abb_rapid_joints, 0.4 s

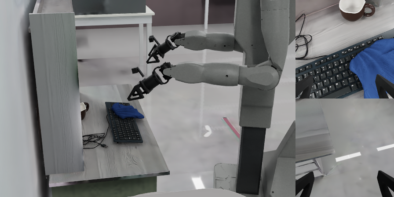R joints 5 -9 0 97 0 -39 0, 605 -292 162, 80 -7 -60, 2 -99 15, 89. L joints -6 10 -1 -97 0 39 1, 595 285 146, 78 7 -62, -4 -99 -16, 89. Torso joints -170. Base. Camera 223 2105 879, 15 -92 -37, -99 -16 0
T_ROB_R: MoveAbsJ [5.0,-9.2,0.0,97.0,-0.1,-39.4,0.4], vmax, fine, tool0;
T_ROB_R: g_MoveTo 89.4;
T_ROB_L: MoveAbsJ [-6.0,9.7,-1.1,-96.5,-0.3,39.0,0.5], vmax, fine, tool0;
T_ROB_L: g_MoveTo 89.3;
Set_torso [-170.0];
Set_base [0.0,0.0,0.0];

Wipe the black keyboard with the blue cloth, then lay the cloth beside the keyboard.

T_ROB_L: MoveAbsJ [-4.0,13.7,-5.4,-95.2,-1.8,42.7,5.4], vmax, fine, tool0;
